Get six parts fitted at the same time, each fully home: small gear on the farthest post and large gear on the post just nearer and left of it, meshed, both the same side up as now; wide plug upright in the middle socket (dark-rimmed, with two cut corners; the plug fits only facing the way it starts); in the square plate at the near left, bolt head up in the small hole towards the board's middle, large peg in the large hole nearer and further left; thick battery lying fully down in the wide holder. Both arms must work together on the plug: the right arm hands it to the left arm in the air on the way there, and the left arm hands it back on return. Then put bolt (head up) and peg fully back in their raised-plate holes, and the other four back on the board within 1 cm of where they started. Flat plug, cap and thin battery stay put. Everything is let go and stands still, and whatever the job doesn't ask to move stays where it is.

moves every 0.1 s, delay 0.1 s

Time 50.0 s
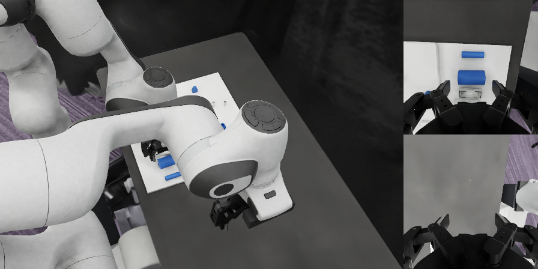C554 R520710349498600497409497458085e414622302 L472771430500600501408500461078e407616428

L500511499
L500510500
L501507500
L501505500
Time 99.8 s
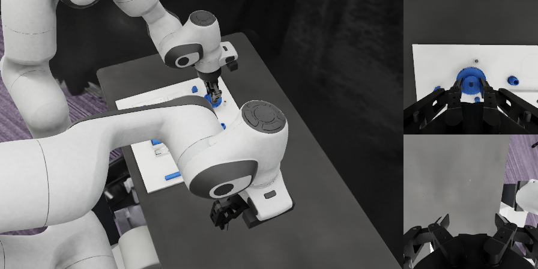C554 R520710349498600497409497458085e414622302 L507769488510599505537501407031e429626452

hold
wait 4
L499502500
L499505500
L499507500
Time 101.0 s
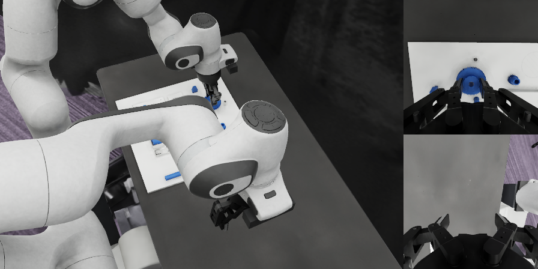C554 R520710349498600497409497458085e414622302 L507771487509600504536501407031e430626452

L503506505
L504507503
L505507501
L504507503
L503507505
L505508503
L505508502
L505508503
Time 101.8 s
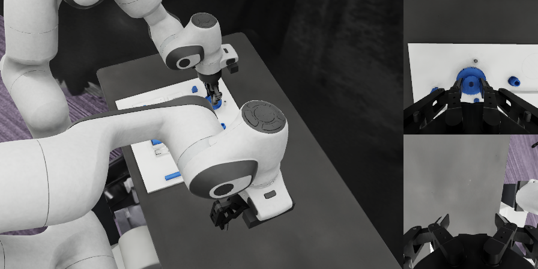C554 R520710349498600497409497458085e414622302 L508771488509600504537501407031e431627453

L503508504
L503507503
L502505502
L502503502
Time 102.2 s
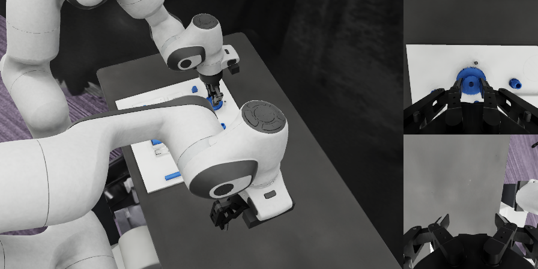C554 R520710349498600497409497458085e414622302 L508773488509600504537500407031e432628454

L502502502
L502501502
L501501502
hold
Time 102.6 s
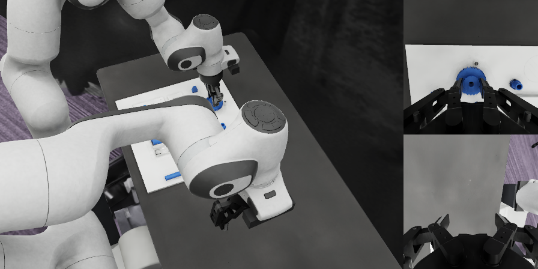C554 R520710349498600497409497458085e414622302 L508773488509600504537500407031e433628454

hold
hold
hold
hold
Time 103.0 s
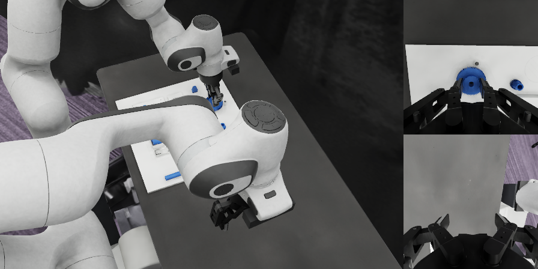C554 R520710349498600497409497458085e414622302 L508774488509600504537501407031e433628454

hold
hold
hold
L500500500500500501490
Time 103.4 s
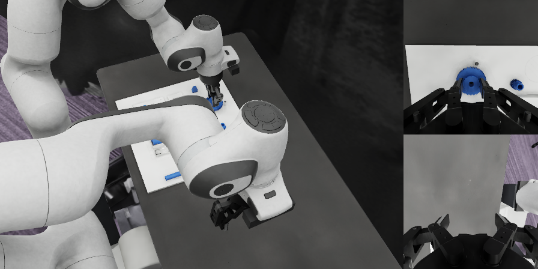C554 R520710349498600497409497458085e414622302 L508774488509599504536501407031e433628454

L499502499499500502490
L498503499498500503490
L498505499498500505490
L498506499497500506490
L498507499496500507490
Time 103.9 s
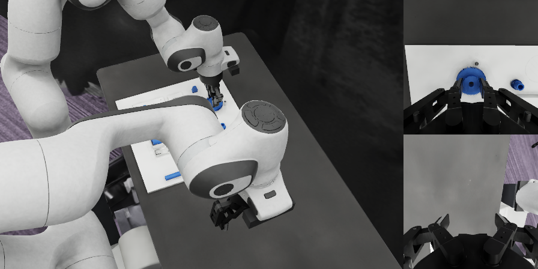C554 R520710349498600497409497458085e414622302 L508774488508600504536501407031e433629454

L497507498496500508490
L497506498496500508490
L497506498497500507490
L496506497497500505490
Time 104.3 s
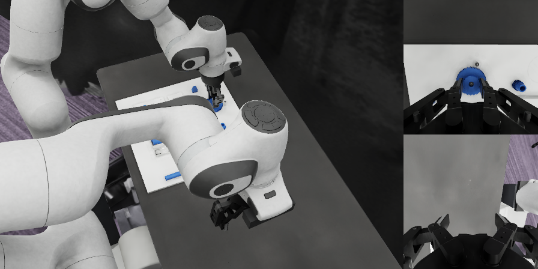C554 R520710349498600497409497458085e414622302 L509776489505600503536501407031e435630455

L497505498497499504490
L498503499498499504490
L498503499498499504490
L498503499498499504490
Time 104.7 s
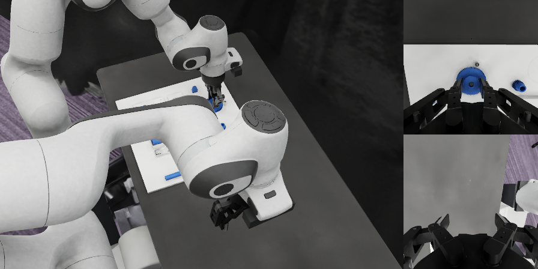C554 R520710349498600497409497458085e414622302 L509776489504600502536501407031e435630455

L498503499498500504490
L498503499498500504490
L498503499498500504490
L498503499498500503490
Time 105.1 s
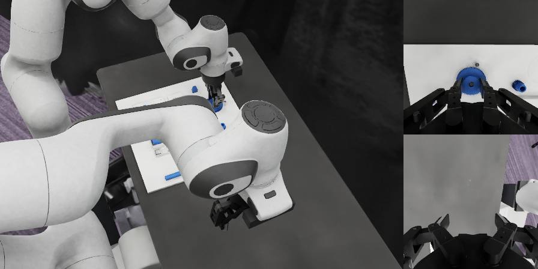C554 R520710349498600497409497458085e414622302 L509776489503600502536501407031e435630455

L498503499498500503490
L498502499
L498502499
L498502498
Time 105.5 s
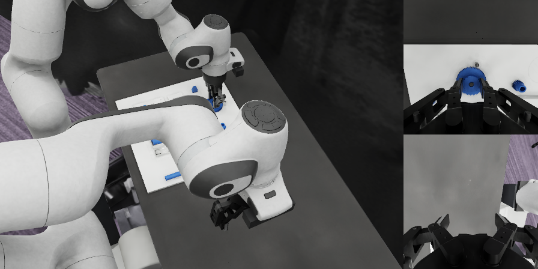C554 R520710349498600497409497458085e414622302 L509776489501600501536501407031e436630455

L499500499500500500519
L500498500500500500519
L500498500500500500519
L500497499500500499513
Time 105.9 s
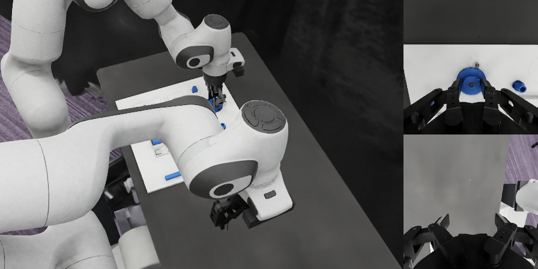C554 R520710349498600497409497458085e414622302 L509776489500600501536501407041e436630455

L499493499500500500505
L498490498
L498484498
L497478498
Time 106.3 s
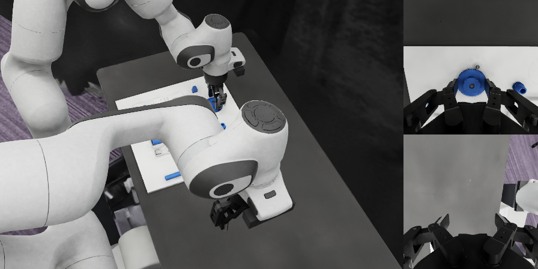C554 R520710349498600497409497458085e414622302 L510776489501600501536501407050e436630455

L498468489
L499460481
L504465459
L508473439
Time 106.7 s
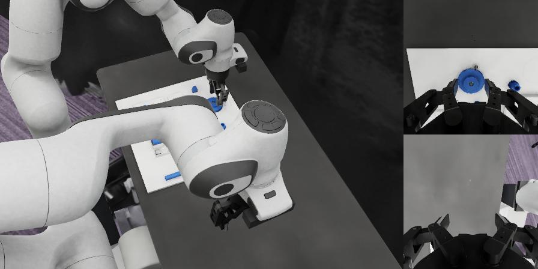C554 R520710349498600497409497458085e414622302 L511770488500600502536502407050e434629453

L508486429
L505496428498499500500
L498506448
L494513468
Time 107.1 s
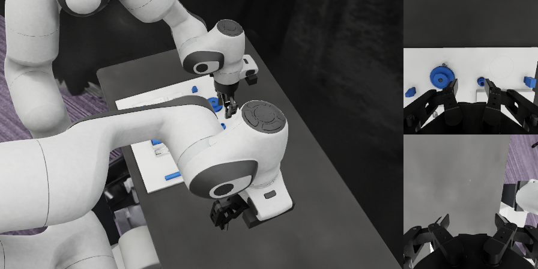C554 R520710349498600497409497458085e414622302 L517767470500600501535501406050e434627447

L491511487
L492507496
L494503499
L495499499
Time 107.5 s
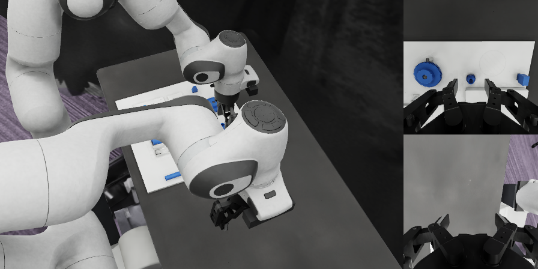C554 R520710349498600497409497458085e414622302 L516771464498600500536501407050e436628446

L496497498
L496497498
L495497498
L494496498
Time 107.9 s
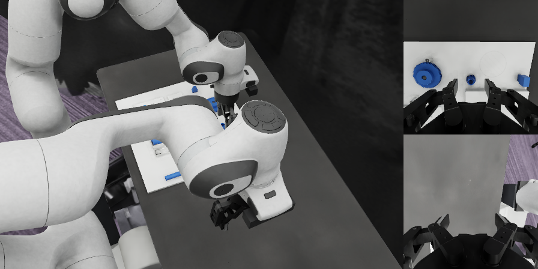C554 R520710349498600497409497458085e414622302 L516771464499600500536500407050e436628446

L495495499
L497495499
L499496499
L500498498
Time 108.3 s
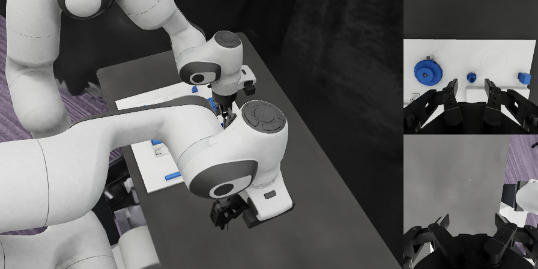C554 R520710349498600497409497458085e414622302 L515771464500600501536501407050e435627446

hold
hold
hold
hold
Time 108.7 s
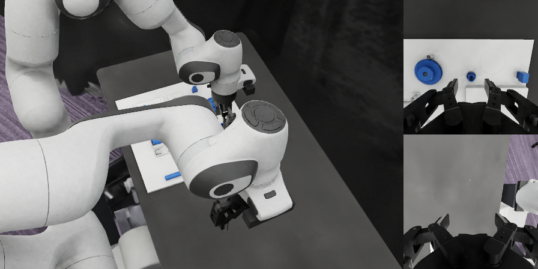C554 R520710349498600497409497458085e414622302 L515770464501600501536500407050e434627445

hold
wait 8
L501504500500500501485
L501507500500500500485
L501509501500500500487
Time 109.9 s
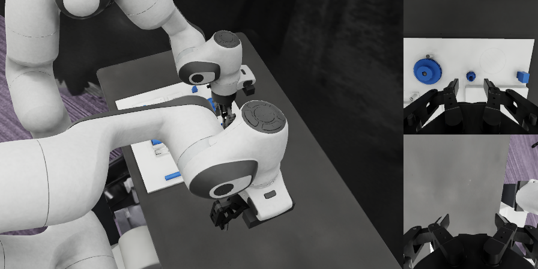C554 R520710349498600497409497458085e414622302 L515771464500600500536500407043e434627446

L502511501
L503511502
L503510502
L504509503
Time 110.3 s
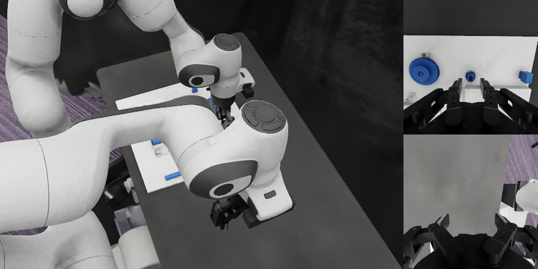C554 R520710349498600497409497458085e414622302 L514773463500600500536500407034e436628446

L504508503
L504505504
L505503504
L505501505
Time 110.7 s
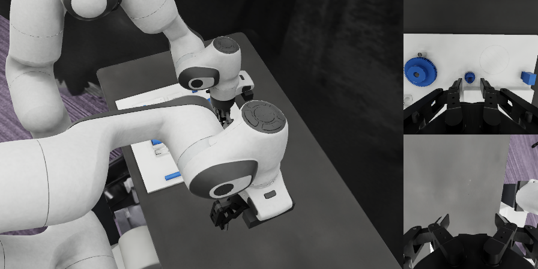C554 R520710349498600497409497458085e414622302 L514776463500600499536499407034e437629447

L505501505
L505500505
L505500505
L504501504
L503501502
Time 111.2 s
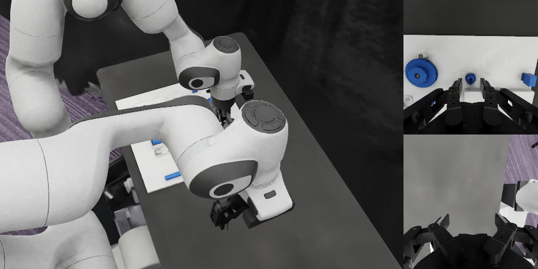C554 R520710349498600497409497458085e414622302 L514775464500600499537499407034e437629447

L502501501
hold
hold
hold
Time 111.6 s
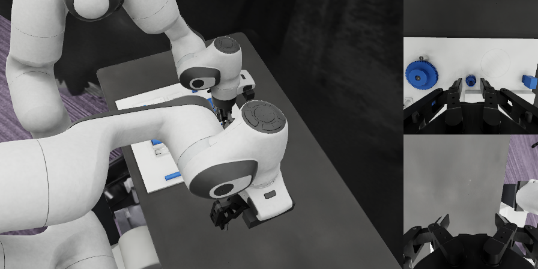C554 R520710349498600497409497458085e414622302 L515776464500600500537500407034e438629447

hold
hold
hold
hold
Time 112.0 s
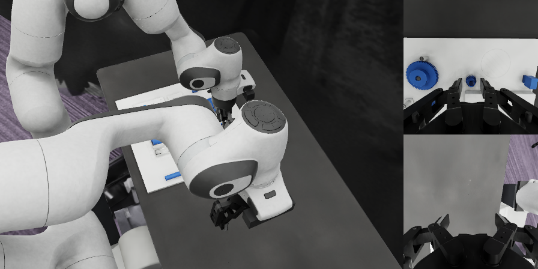C554 R520710349498600497409497458085e414622302 L515776464500600500536500407034e438629447

hold
L499499500500500500466
L499499500500500500466
L499499500500500500468
L499500500500500500478
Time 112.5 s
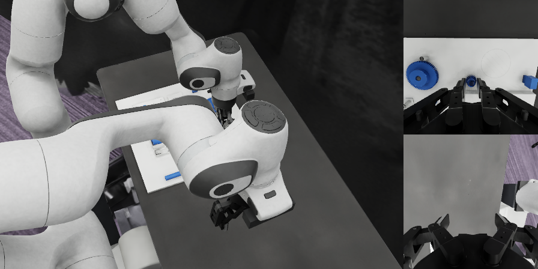C554 R520710349498600497409497458085e414622302 L515776464500600500536500407018e438629447

L499500499500500500486
L499499499500500500486
L499495499500500500486
L499490499
L499483499
L499477499
L498467504
